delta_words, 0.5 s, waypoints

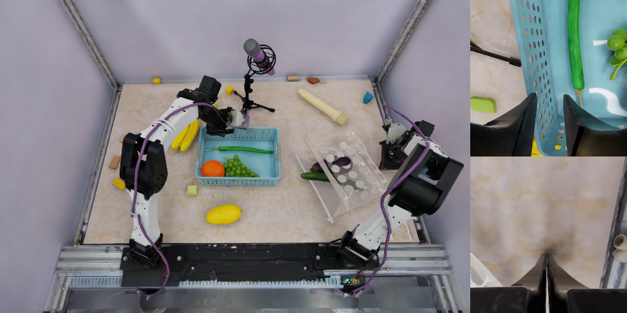R 508 947 475, -1 91 41, 100 1 1, 0. L -64 853 581, 52 84 13, -15 24 -96, 29. Camera 964, -3 87 48, 100 3 0

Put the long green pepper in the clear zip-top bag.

R right 0 L left 3 down 62 near 16 tipnear 8 ccw 7 tipleft 1 close 1
